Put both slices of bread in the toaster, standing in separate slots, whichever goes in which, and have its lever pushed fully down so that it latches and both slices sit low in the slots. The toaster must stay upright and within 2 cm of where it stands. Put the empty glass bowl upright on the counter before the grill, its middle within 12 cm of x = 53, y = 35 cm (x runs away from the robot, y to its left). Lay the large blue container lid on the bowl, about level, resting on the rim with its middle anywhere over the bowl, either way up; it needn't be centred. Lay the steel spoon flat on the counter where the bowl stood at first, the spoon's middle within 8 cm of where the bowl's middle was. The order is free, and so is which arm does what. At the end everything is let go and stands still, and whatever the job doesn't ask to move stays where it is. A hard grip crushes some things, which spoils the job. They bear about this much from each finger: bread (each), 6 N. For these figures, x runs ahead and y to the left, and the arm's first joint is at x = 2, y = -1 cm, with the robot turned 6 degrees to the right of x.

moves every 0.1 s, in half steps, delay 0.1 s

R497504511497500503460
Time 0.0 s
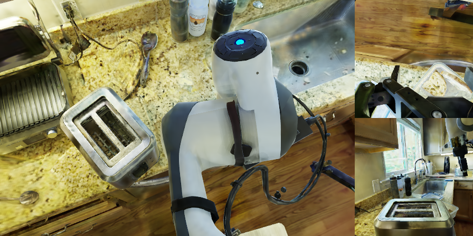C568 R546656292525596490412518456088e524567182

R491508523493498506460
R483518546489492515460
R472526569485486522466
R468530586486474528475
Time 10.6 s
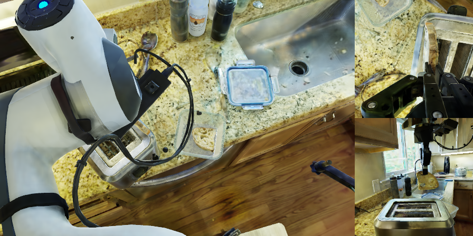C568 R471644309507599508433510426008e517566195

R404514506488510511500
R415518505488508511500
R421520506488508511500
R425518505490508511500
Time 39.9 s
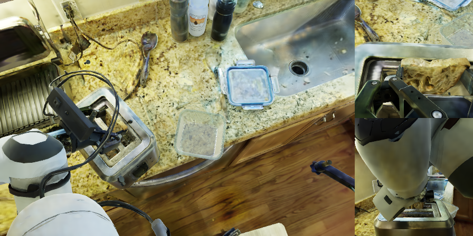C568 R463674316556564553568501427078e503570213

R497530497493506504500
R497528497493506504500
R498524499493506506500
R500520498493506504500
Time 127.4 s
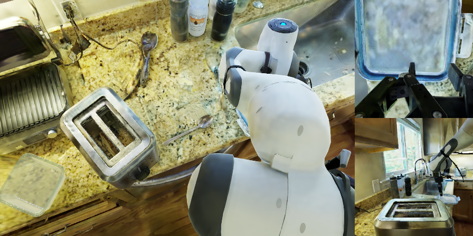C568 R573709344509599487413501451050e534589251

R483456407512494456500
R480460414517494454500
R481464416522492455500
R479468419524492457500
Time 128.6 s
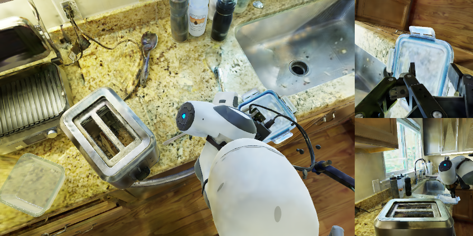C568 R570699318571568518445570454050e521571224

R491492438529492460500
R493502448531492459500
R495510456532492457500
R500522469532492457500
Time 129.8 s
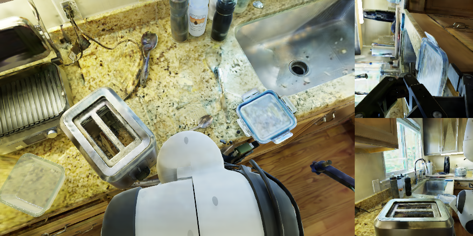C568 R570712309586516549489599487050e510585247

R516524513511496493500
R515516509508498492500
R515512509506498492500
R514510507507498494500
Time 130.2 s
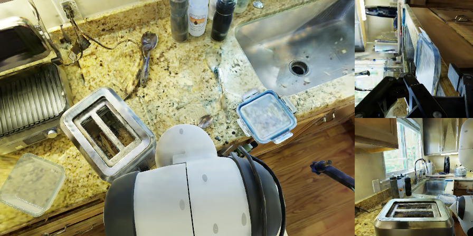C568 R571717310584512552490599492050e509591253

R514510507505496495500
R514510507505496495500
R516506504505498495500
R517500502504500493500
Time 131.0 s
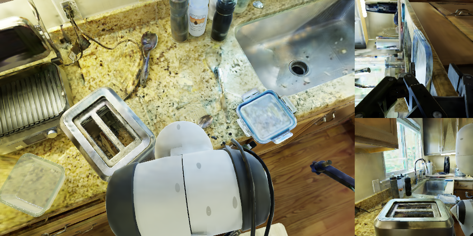C568 R571721312583511555490599495050e508595257

R512492499
R508496500
hold
hold
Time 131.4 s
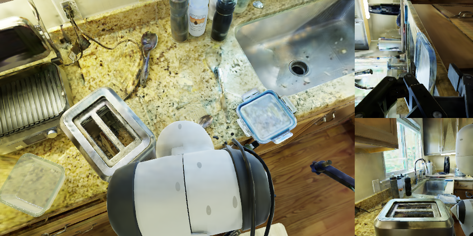C568 R573720312583509555492600496050e508595257

hold
R496498499
hold
hold
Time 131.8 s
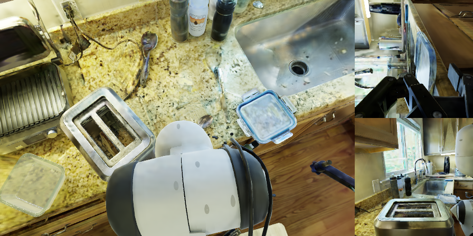C568 R573720312583509555492600496050e507596257

hold
R501498498
hold
hold
R506498500
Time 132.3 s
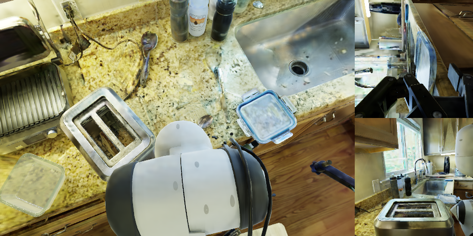C568 R573720312583509555493600495050e507596257

R509500502
R521502511
R530504519
R540506527
R541512531
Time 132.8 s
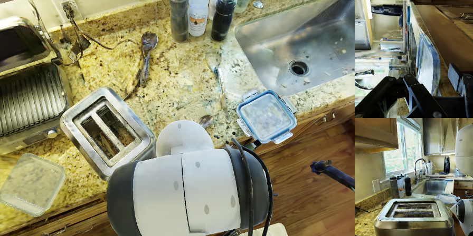C568 R575718313584507554494600496050e508596257

R541518531
R533522523497498505500
R528522522497498505500
R523522519498498507500
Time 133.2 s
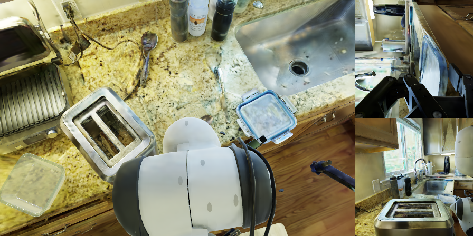C568 R580718316584506554495600497050e509597259

R521520519498498507500
R521520519498498507500
R520518515498498507500
R520520515498500507500
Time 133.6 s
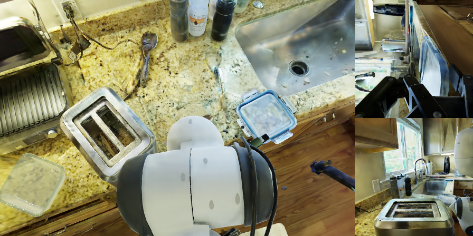C568 R583718318584505554496600497050e510598260

R520520515496500507500
R516520515496498507500
R513518511498498507500
R508518508497498505460
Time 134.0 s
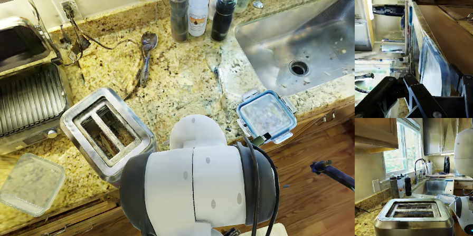C568 R584719319584506554495600497050e511598260

R506518507497498505460
R506516507498498507460
R506516507498498507463
R506512507497498505473
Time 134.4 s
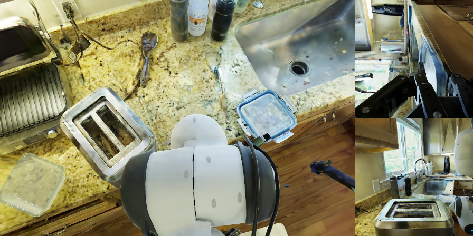C568 R584720319584507554495600496022e512599260

R505508505499500504483
R500506502499500502487
R498506499499500502487
R493506498499500502487
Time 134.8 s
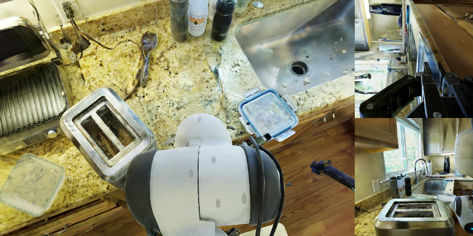C568 R586720320583508555494600496013e513598260

R493506498
R493506498
R495506497
R495506497
R495504497
R495504497
R495504497
R495504497
R497504497
R497504497
R499504496
R499504496
R499504496
R499504496
R499504496
R499504496
R499504496
R499494496
R499486496
R495458497
R492432500
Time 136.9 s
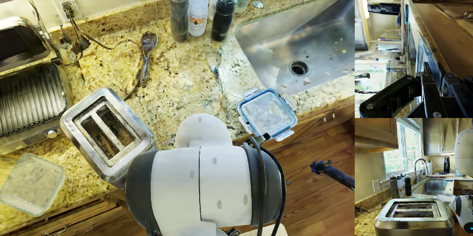C568 R585720320583509555493600495013e513597259

R481394505499500502490
R473358509500498502490
R455334518502494500490
R468356512507494496490
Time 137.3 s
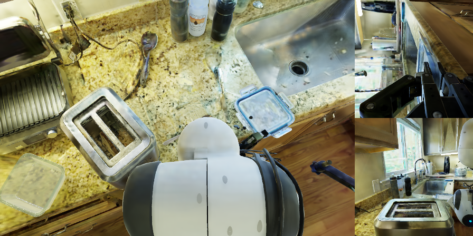C568 R580711322582516555488599489013e515588250

R454358514507490496490
R435370519507484496490
R413372530505476497490
R409380533507476496490
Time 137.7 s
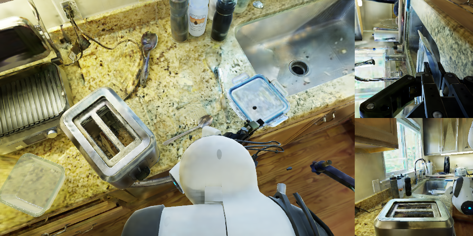C568 R571698326578519560486598487013e516578237

R417392529507476496490
R426402525507480496490
R454424514509486496490
R454428514509486496490
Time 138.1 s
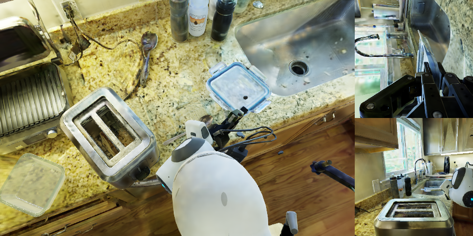C568 R557687331569521570486598484013e517572225

R448430515509486496490
R437428520509484496490
R451434517509488496490
R448434513510488498490
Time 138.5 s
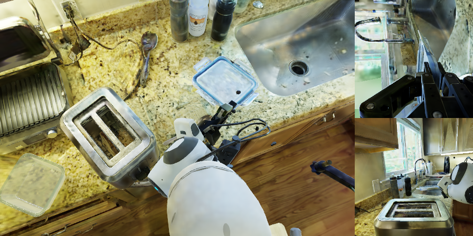C568 R545681334561522576487597481013e517569218

R445432512510486498490
R435428512510484498490
R452436508510488498490
R450436504510488498490
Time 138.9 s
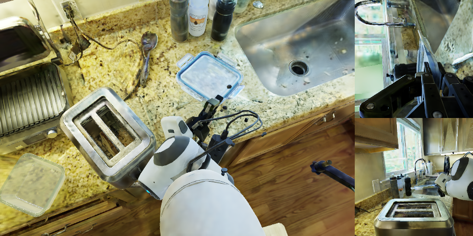C568 R535677336554524581488597480013e517568214

R445436502510486498490
R435432502510484498490
R451438500512488497490
R448438499512488499490
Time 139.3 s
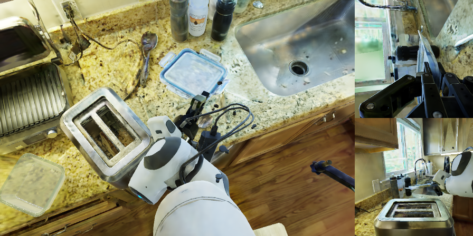C568 R525672337546525585490597478013e518567208

R445440495510488499490
R433436494510486499490
R450442496510490499490
R449442492510490499490
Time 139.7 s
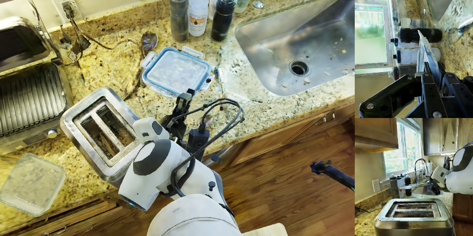C568 R513668336537525589492597476013e519567203

R446442489511490501490
R435440488511488501490
R452446489511492501490
R451446487511492501490
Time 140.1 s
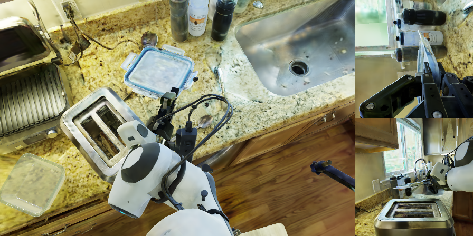C568 R500662334527525593495597476013e520566198

R449446484511490501490
R437444481509488502490
R453450485511492503490
R450448484511492503490
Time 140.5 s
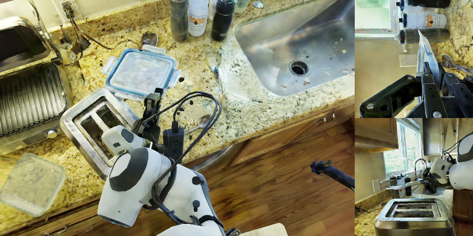C568 R491659332520525595497597475013e521566194

R448450482509492504490
R435448479509488504490
R453452485509494504490
R450452484510494506490
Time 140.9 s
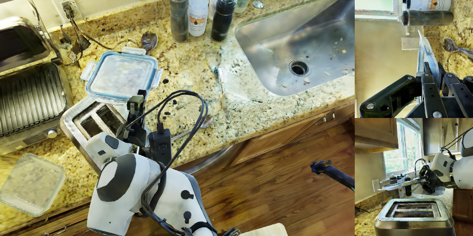C568 R480655328510524596500597476013e522566191

R448454480510492506490
R436454477510490506490
R452458483510494506490
R450460482510494506490
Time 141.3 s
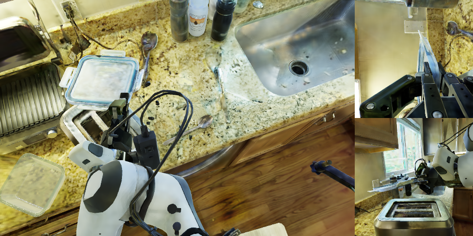C568 R469652324501524597502597476013e523567188

R445462479510492506490
R434462475510490508490
R450464482510494508490
R448466480510492508490
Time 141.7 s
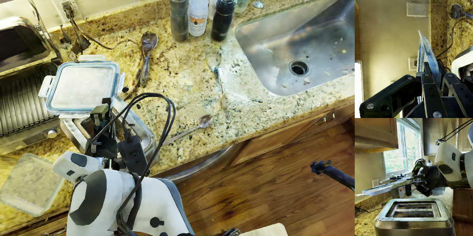C568 R459650320493523597505597478013e523567186

R443470477510492508490
R433472472511488510490
R448472480511492510490
R447478478509490512490
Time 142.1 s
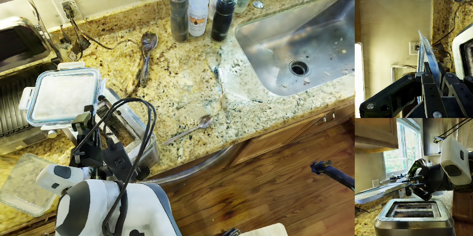C568 R449650314485522596507597479013e523567186

R444482475509490512490
R434488467512486514490
R449488476510490514490
R448496474510490514490
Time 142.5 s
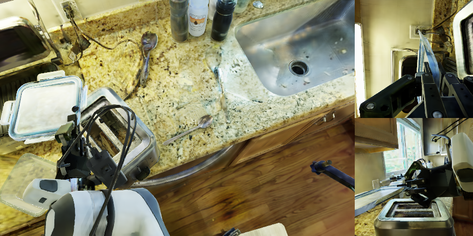C568 R439650308476521595510598480013e523567186

R448504474512490514490
R438510466512488515490
R453504479512492515490
R455510476512492515490
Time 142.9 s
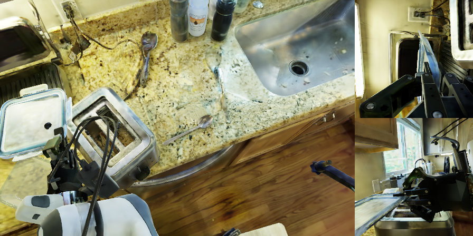C568 R431654300467521592511598482013e522567187

R456516474513492517490
R452524465513490517490
R461516475513494517490
R463522474513496517490
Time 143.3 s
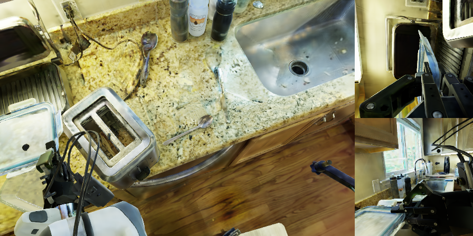C568 R425660293460519590512598484013e519566189

R464526472513498517490
R460536465513496517490
R467524475513498517490
R473530474513502517490
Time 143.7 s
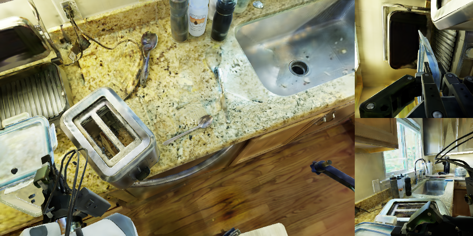C568 R420668286456517588512598487013e514566193

R477536475513504517490
R480548468513506517490
R486536479511508518490
R493542479511508518490
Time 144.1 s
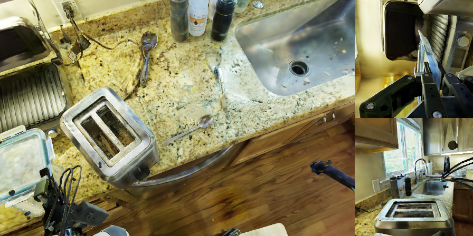C568 R417676280453514587511599490013e507567199

R497546480511508518490
R502556477511510518490
R504540484510510516490
R507546486510510516490
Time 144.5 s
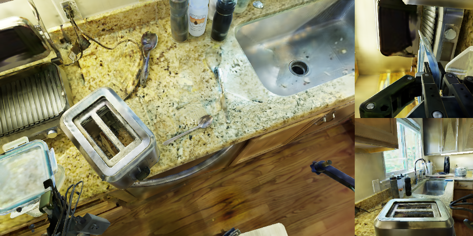C568 R416686274453512587509599491013e497570206

R508542490512508515490
R506540492512508515490
R504526499512508515490
R501522504512508515490
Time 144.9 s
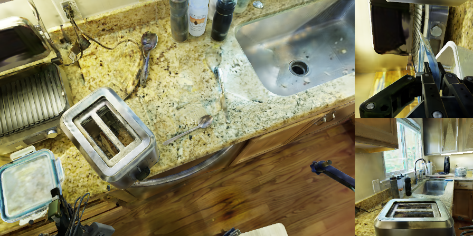C568 R417696270453511588508599492013e488575212

R498514509512508515490
R497510511512508514490
R497506511512508514490
R495496514512508514490
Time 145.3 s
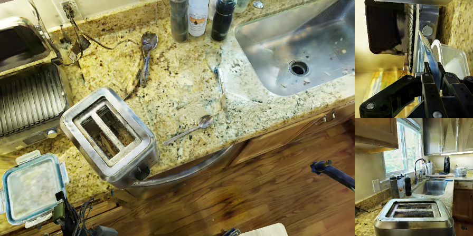C568 R418702269453511588508599492013e481579217

R496492516512508514490
R498492515512508514490
R500496516511506512490
R502498516511506512490
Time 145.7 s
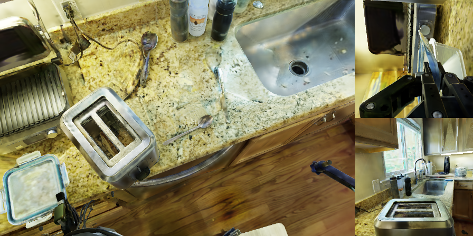C568 R417704269454509588506600493013e478581219

R502500516509506510490
R502500516509506510490
R502498516509506510490
R502496516508506508490
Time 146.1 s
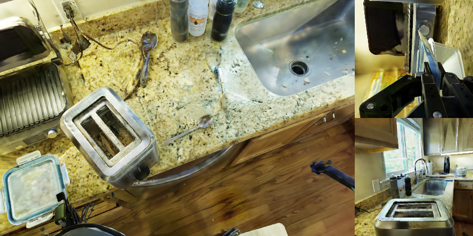C568 R417705269454508588505600493013e477583220

R502496516508506508533
R504496516508506508533
R504494516508506508532
R501488514508504508522
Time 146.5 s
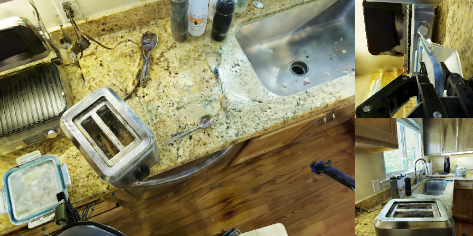C568 R417706269454508589505600493027e476584221

R499484511508504508513
R500484506506502507500
R500486502
R502490500
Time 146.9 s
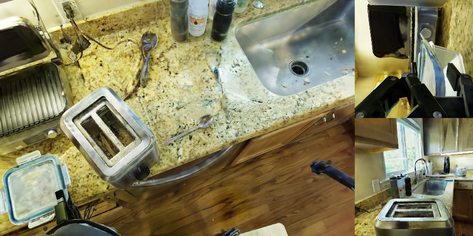C568 R417705271456504589502600496045e473586221

R502494500
R502494500
R502496500
R502496500
R502496500
R502496500
R502496500
R502496500
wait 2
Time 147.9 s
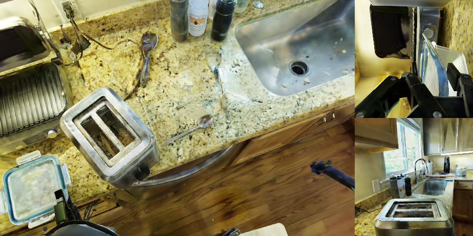C568 R417704271456503590501600497045e473585221

hold
hold
hold
hold
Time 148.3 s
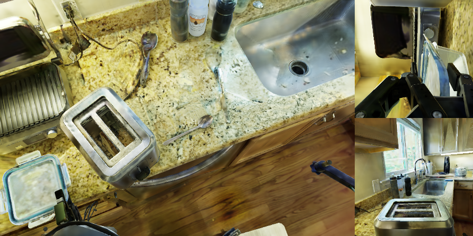C568 R418704271456503590501600497045e473585221

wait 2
R504502501500504498500
R511502501500508498500
R524502504500516498500
R530502505500520500500
R526500506500518500500
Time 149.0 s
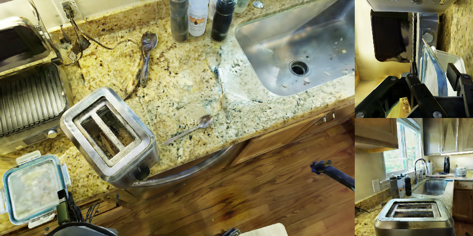C568 R420704271460504591501600496045e473585220

R522498507502516500500
R518496508502516501500
R518496508502516501500
R516496506502514501500
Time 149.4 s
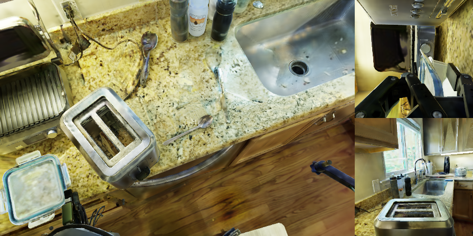C568 R425705271467505594502600495045e473585220

R510498506502512501500
R510496508504512501500
R510496508504512501500
R506498507504510501500
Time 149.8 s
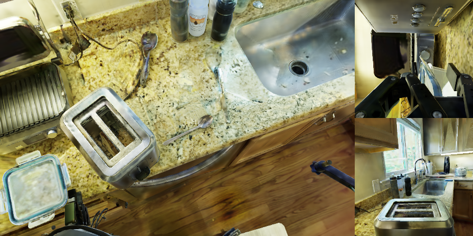C568 R428704272472505596501600495045e473585219

R501500506502508501500
R497500505502506501500
R497500505
R495500505
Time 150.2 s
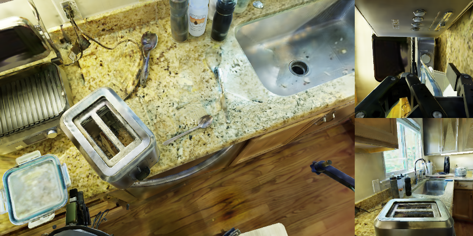C568 R428704272474505596501600495045e473585219

R495502503
R495502503
R497504503
R498508500
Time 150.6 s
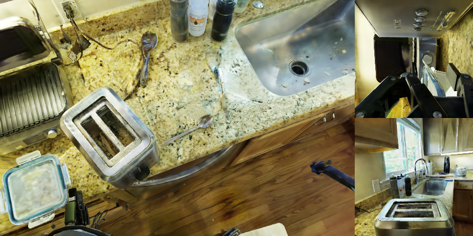C568 R428703272475504597500600496045e473585219

R500508500
R502506500
hold
hold
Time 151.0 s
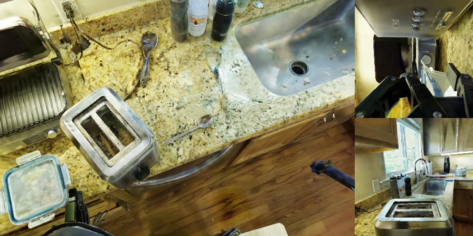C568 R428704272476504597500600496045e472586220

hold
hold
hold
hold
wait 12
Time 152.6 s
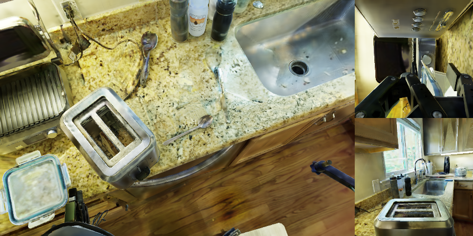C568 R428704272476503597500600497045e472586220

hold
hold
hold
hold
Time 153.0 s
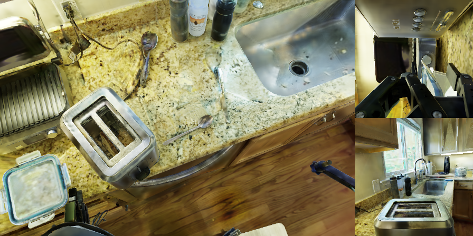C568 R428704272476503597500600497045e472586220

done
